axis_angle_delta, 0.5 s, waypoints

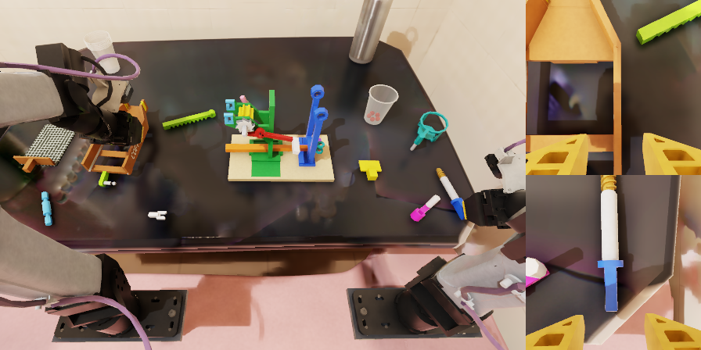R 176 -420 57, 45 2 -89, 6 -100 0, 35. L 351 306 86, 52 -5 -85, -10 -100 0, 31. Camera -81 11 547, 57 -1 -82, -1 -100 0

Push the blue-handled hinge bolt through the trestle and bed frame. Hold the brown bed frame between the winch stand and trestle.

right position: 2.2 0.3 -3.8; rotation: 0.63 -0.61 0.48 0.4; gripper: 3.4
left position: 2.6 -0.3 -3.4; rotation: 0.04 -0.71 -0.70 0.9; gripper: 3.0
